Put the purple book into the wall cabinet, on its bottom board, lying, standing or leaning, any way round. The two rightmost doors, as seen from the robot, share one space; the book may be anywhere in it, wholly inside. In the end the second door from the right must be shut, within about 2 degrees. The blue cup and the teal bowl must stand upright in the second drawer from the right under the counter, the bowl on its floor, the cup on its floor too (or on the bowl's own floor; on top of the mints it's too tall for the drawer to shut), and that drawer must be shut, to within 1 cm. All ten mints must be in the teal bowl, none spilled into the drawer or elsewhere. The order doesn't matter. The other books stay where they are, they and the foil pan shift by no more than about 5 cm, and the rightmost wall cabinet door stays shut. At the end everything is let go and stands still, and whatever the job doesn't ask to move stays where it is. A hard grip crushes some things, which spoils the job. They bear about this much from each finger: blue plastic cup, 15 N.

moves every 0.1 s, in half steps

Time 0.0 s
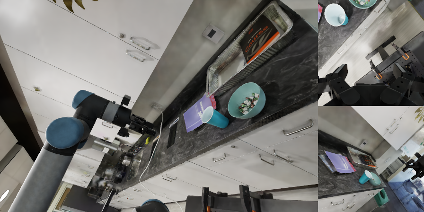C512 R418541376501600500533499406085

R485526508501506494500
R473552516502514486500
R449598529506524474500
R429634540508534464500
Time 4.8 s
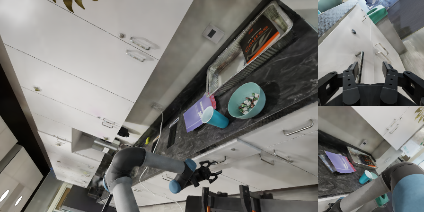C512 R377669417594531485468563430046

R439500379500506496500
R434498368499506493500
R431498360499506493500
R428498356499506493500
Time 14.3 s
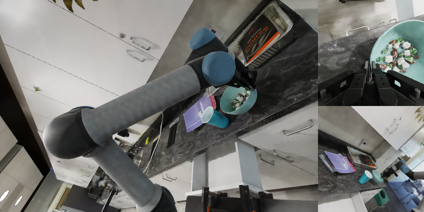C512 R496607394483598513426479564005

R503488499
R503492499
R503494499
hold
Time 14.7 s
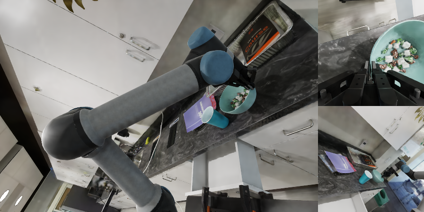C512 R496606394484598513425479563005

hold
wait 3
R474496484500494500495
R450488466500490500495
R404480440500480500495
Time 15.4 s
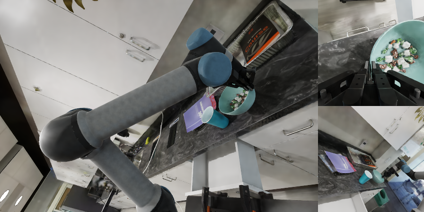C512 R494605393484598513424479562005

R368472419500474500495
R335470410500470500495
R312472410500468500495
R295482424500470500495
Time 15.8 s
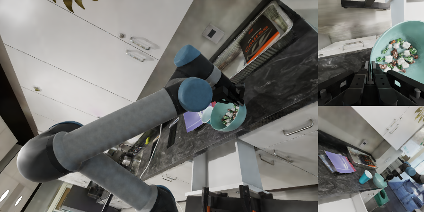C512 R476601383482598511418479553005

R284490437500472500495
R280504461500476500495
R275514481500478500495
R276526508500484500495
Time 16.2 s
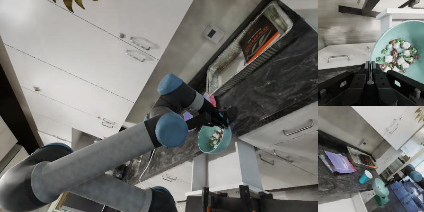C512 R450600378481598510412479544005

R278536527500488500495
R283546549500492500495
R287554564
R291560575
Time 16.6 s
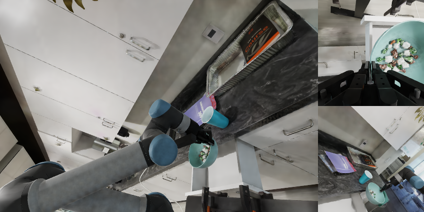C512 R425605383481598509411479540005

R294562583499500502495
R295564585
R294566587
R299578585499502502495
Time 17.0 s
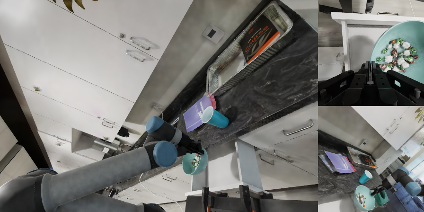C512 R404611393481598509411479540005

R305588582
R334616568
R359642556497502501495
R400664535
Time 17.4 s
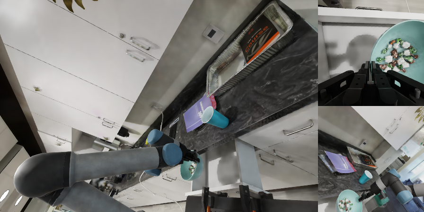C512 R381625403481598509411479541005

R433682520
R461686508
R477686502
R486666498
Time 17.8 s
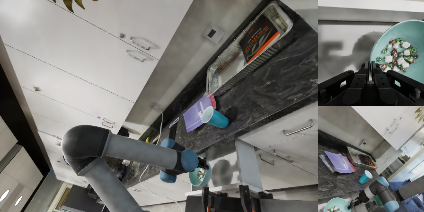C512 R376646406481598509411479541005

R491646496
R494616495
R494590495
R495560496500500500514
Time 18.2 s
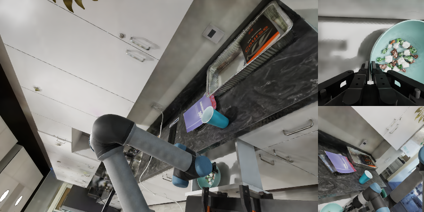C512 R375661406481598509411479541005

R495538496500500500508
R495522496500500500521
R495514496500500500521
R495508496500500500517
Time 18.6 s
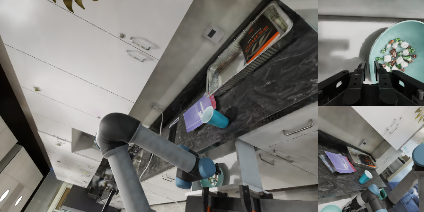C512 R375664406481598509411479541018

R495506496499500502510
R495504496499500502507
R497502496
hold
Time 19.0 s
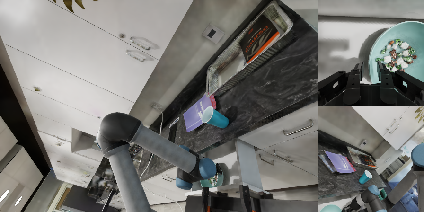C512 R375665405481598509411479541026

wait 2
R506470496
R511440494
R523390493499498497505
R535348492497494496505
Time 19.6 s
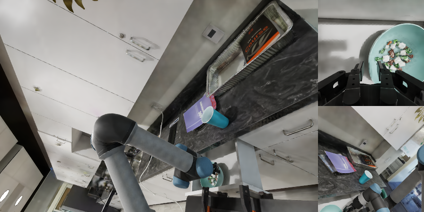C512 R376659405480598508411479541026

R547326502487478490511
R558316514480464482511
R570332535465438471515
R578348554453414463513
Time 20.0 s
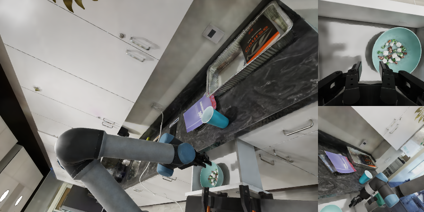C512 R382639406486599498405487530035

R592364573441392455519
R603374587431376450516
R616384596423366447523
R627392601418362444519
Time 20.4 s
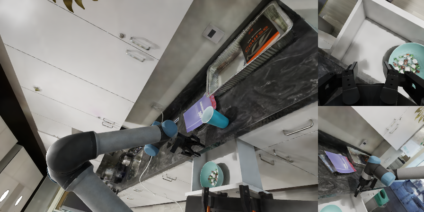C512 R394625415514595471402509482050

R636406601413364444525
R641418601413368446520
R634434591419384451527
R627448583425398456522
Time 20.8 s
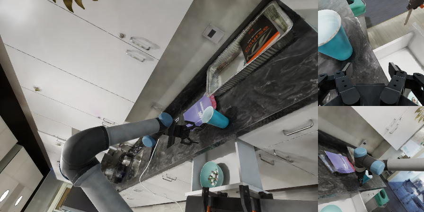C512 R409616424549577459425513435068

R606462567439420465518
R587474554450436470512
R559482539467458480506
R537488526480474486500
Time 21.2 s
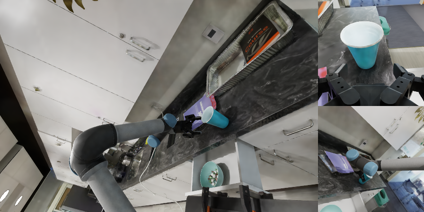C512 R422612432573557463453502412085

R519492516490486493500
R508494511495494496500
R503496508
R502496505
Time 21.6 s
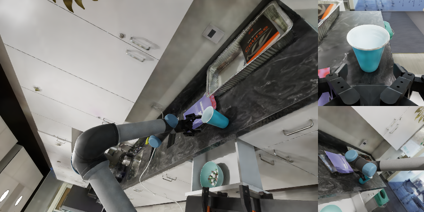C512 R424612433576555464457500410085

R500498504
hold
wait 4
R520514490
R540528481
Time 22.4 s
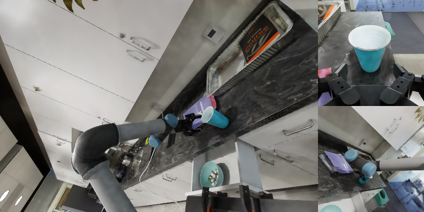C512 R424612434576554464457500410085

R561544473
R576554465
R582560461
R585562460
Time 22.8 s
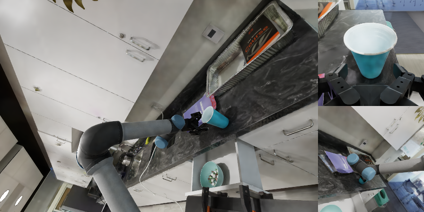C512 R432617430576554464457500410085

R571542465
R558522470
R541486479
R525458485
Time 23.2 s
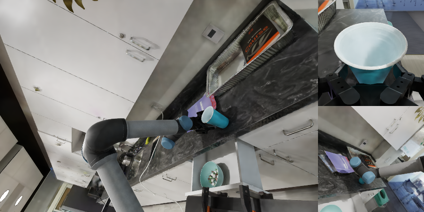C512 R439621427576554464457500410085

R515428492
R510406493
R506400496
R504400495
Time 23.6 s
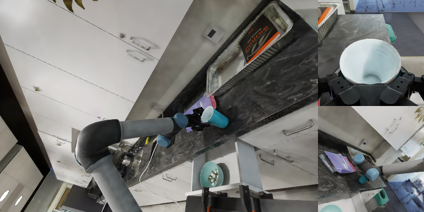C512 R440612427576554464457500410085

R504424495
R504448497
R504468497
R505480498
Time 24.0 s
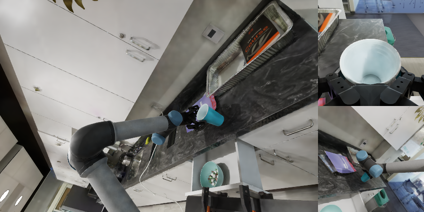C512 R440605426576554464457500410085

R504488500
R504490500
R504492500
R503496499
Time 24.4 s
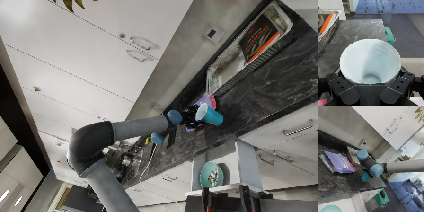C512 R440604426576554464457500410085

hold
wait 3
R475498482
R452494462
R411496430
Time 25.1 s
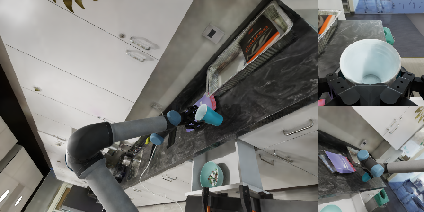C512 R439603424576554464457500410085

R379498404
R354510383
R339522372500502500500
R340538370
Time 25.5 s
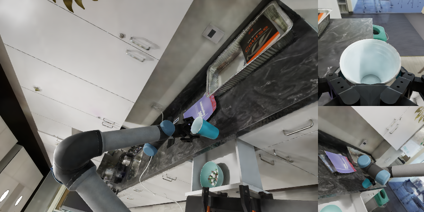C512 R423604412576554464457500410085

R345552373500504500500
R367582387
R384606402499504502500
R416638425
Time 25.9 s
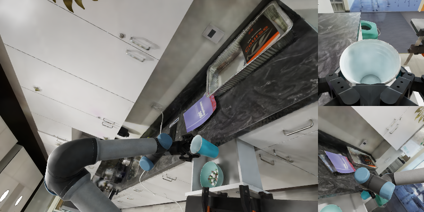C512 R407612399575554463455501411085

R438664445
R460680464
R475690477
R485688484
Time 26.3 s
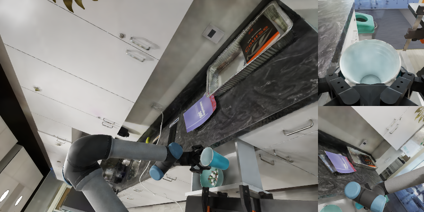C512 R401629394575555462455500411085

R492682489
R494658493
R494636493
R495614496
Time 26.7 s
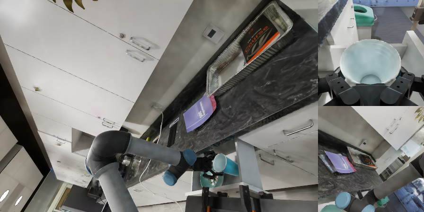C512 R401651394575554462455500411085

R495598496
R492580498
R489566499
R468532512
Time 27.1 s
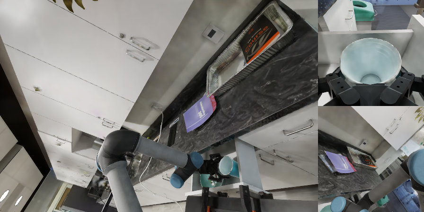C512 R400661394575554462455500411085

R449500520
R426470532
R411450540
R413444541
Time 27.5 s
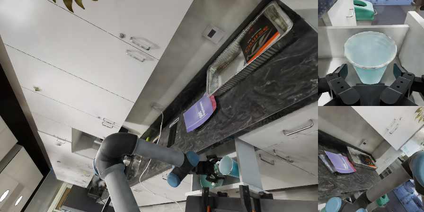C512 R393659397575554462455500411085

R418446539
R439460527
R459474516
R476486509
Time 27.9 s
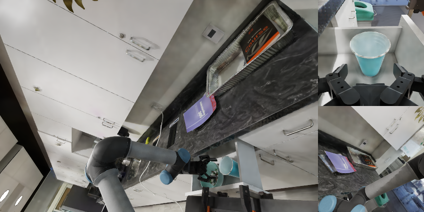C512 R386653401575554462455500411085

R485494504
R490498502
R493500501
R496500500
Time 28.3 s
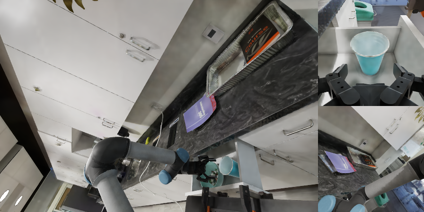C512 R385653401575554462455500411085

hold
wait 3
R476482495
R451464492501496503500
R407432486502490505488
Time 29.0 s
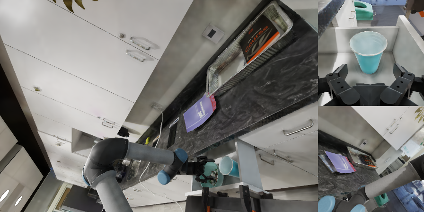C512 R382651401575555462455500411085

R372408482503486508488
R344388476502484510481
R327376473501482512481
R318374468501478512478
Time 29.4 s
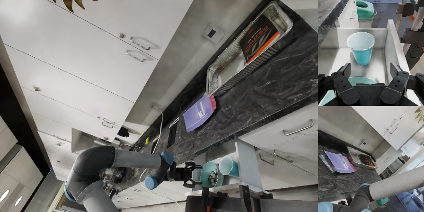C512 R364639399575558468461499408071

R312376468503476512483
R304398466502468510473
R299420464503462508476
R310474462502454501465
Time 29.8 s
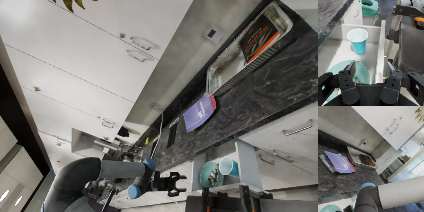C512 R341626395575562478473499404053

R322520461502446496469
R351584464502440492461
R377634465501434487468
R416660472500438485475
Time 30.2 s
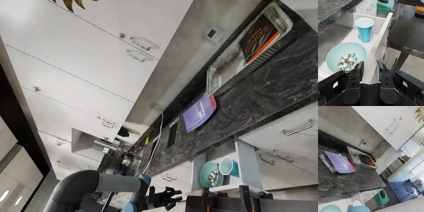C512 R322633391580560497496500400022

R447672477501444483484
R485646491501458487482
R513616500501470489490
R525578512501482494490
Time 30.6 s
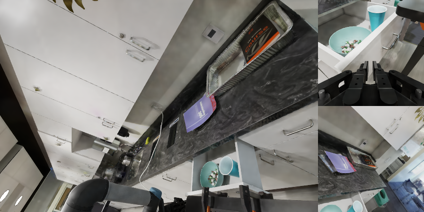C512 R318650390582556513516501401008

R531548523500488496490
R532528535500492496495
R533516544499492497500
R538510560500490496500
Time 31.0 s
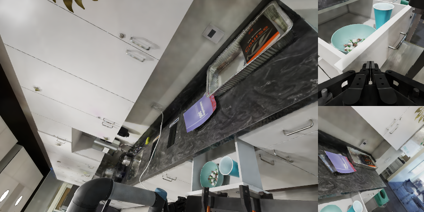C512 R321654394582555517520501402001

R543506573498486495500
R555506596499482493499
R562506613500476491499
R571504632502472490499
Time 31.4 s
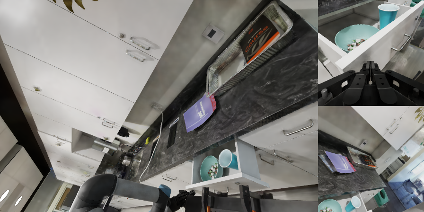C512 R326655405581553523527500404001

R578504645502470490499
R585502654502468490499
R588502658502466490499
R583502649502468490499
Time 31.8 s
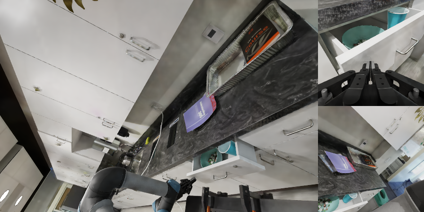C512 R334655423579551535540500408001

R577502637502472490499
R568502615503480493499
R558502598503488495499
R545502574502494496499
